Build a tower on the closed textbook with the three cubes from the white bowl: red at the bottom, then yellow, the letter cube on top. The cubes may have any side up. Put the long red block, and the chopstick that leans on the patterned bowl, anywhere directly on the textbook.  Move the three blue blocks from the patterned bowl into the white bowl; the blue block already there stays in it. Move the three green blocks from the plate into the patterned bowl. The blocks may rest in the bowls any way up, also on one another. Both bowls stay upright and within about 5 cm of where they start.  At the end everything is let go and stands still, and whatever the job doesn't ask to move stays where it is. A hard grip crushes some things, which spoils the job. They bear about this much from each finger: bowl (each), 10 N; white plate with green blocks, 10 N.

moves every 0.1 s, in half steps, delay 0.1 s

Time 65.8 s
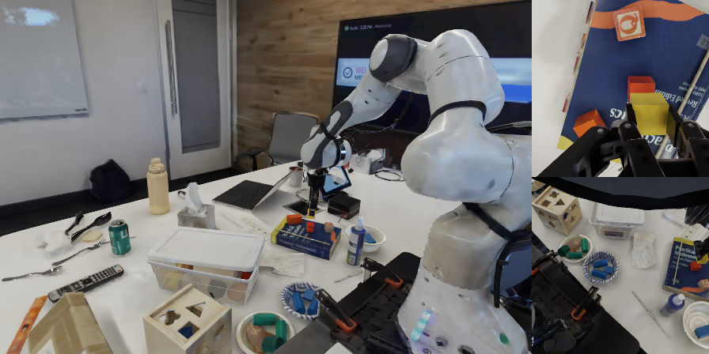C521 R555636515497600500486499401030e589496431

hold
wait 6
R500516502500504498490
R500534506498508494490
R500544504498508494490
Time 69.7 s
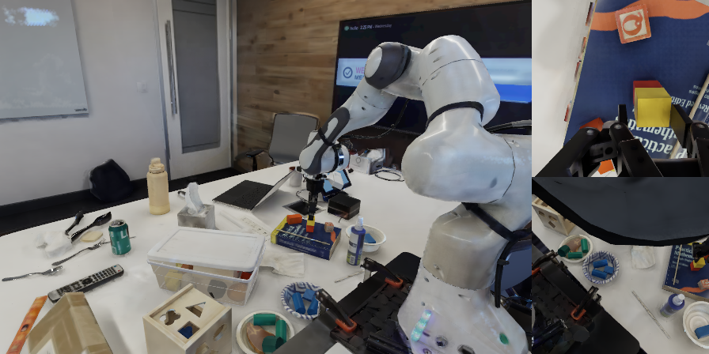C521 R556640517499600501482501402043e588499432

R601424482496474498500
R614478470496466498500
R610528467494464499500
R569554466496472498512
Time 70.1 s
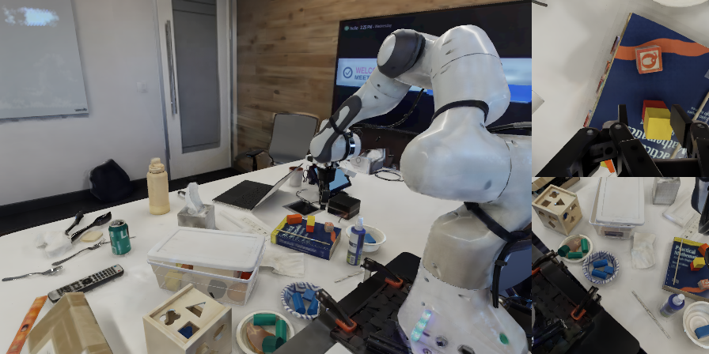C521 R569631519500600502492502400043e594494430

R528562474498480500512
R501544482498488502510
R491524489498492500500
R496506494500494500500
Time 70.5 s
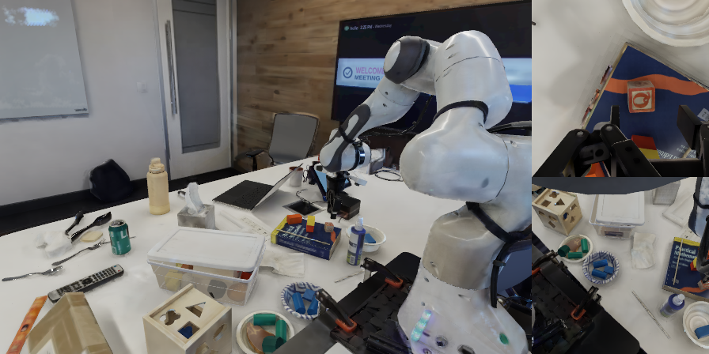C521 R576639516500600500500500400055e599497431

R498496500
R498496500
R498496498
R498496498
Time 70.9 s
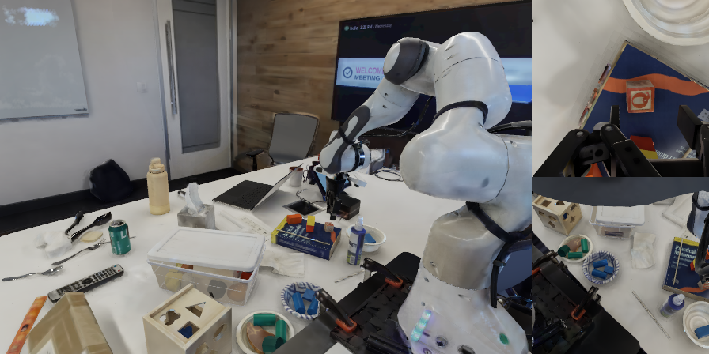C521 R575640516499600500501500400055e599498431

R500496498
R502496498
R504496498
R504496498
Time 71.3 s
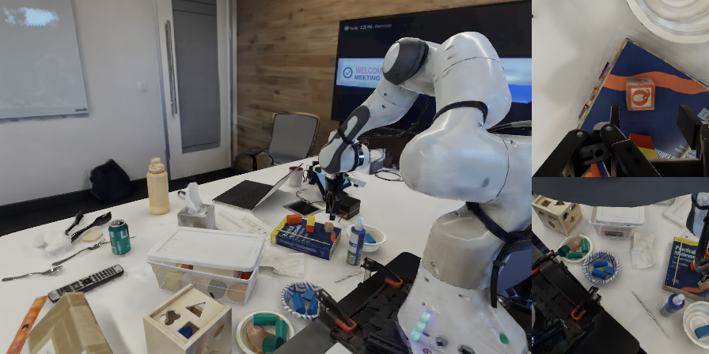C521 R575640516499600500503500400055e598498431

R504496498
R502498498
hold
R500500496
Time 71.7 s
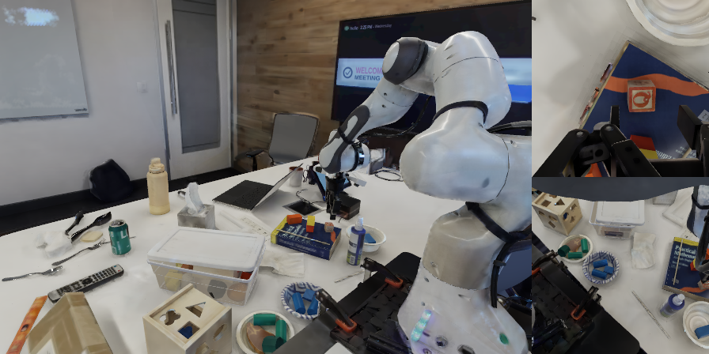C521 R575640516500600500503500400055e598498431

R500500496
R498518502
R499536508498498500500
R499556508
R497572512
R497574514
R497570516
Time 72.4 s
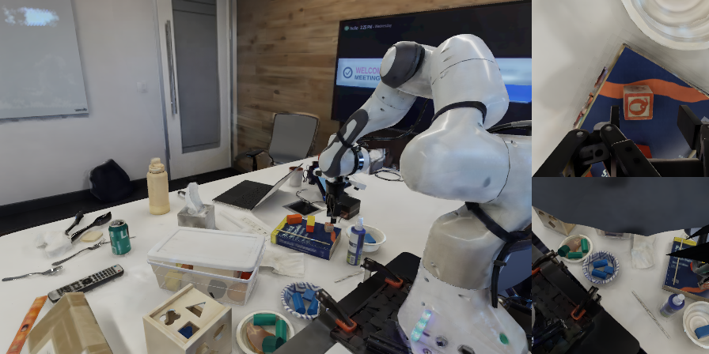C521 R576644515501600499503499400055e597500432

R497552516
R497534514
R497522514502500500460
R497516516502498500460
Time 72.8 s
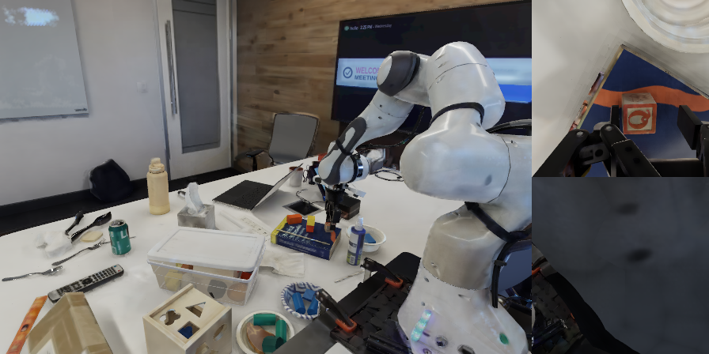C521 R576650514500600499503499400054e597504434

R497514516502498500460
R499514516502500500460
R499514514502500500469
R499516514502500500471
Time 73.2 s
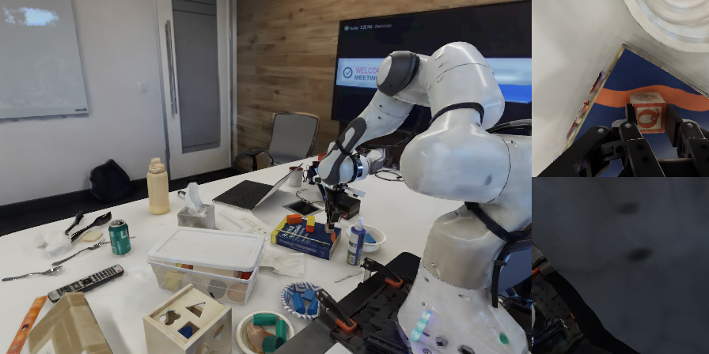C521 R576650514500600499503499400029e597504434

R499494512502500500471
R499474510502500500471
R498430504
R496388500
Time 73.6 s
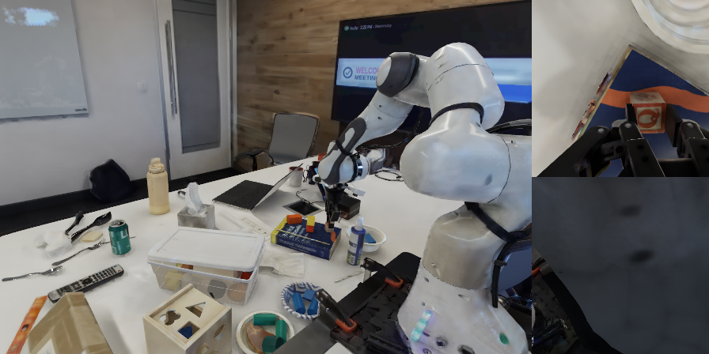C521 R576650516500600500504500400029e597504434

R477346494498510500490
R462320479494518500490
R419366463494530502490
R382422452492536503490
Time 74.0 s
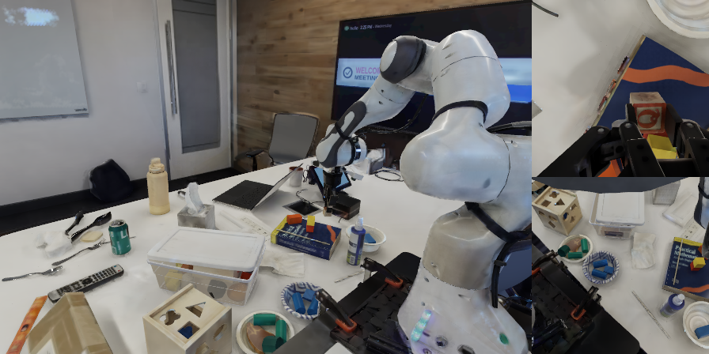C521 R572632521500600503500503400029e595496430

R389488447492532501490
R412530451492524501490
R457532461492516501490
R490522477494512500490
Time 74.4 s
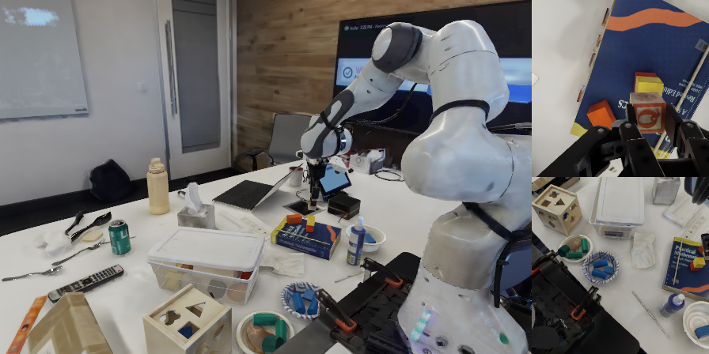C521 R555627517500600501489502401029e589491428

R507508489496510502490
R510498495498508502490
R502494496500506502490
R498494494500506502490
